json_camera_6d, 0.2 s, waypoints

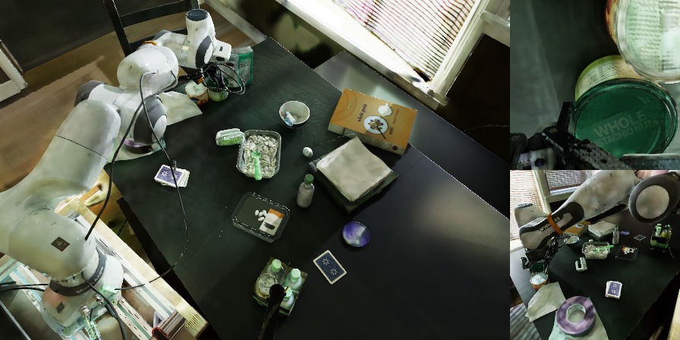R -167 -344 1418, 4 41 91, -63 -70 35, 88. Camera 1086, 0 -53 -85
{"arm": {"position": [-0.167, -0.344, 1.418], "rotation": [-0.777, 0.587, -0.227, -0.627, -0.698, 0.346], "gripper": 0.088}}

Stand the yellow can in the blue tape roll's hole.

{"arm": {"position": [-0.179, -0.332, 1.334], "rotation": [-0.780, 0.578, -0.241, -0.625, -0.694, 0.359], "gripper": 0.066}}
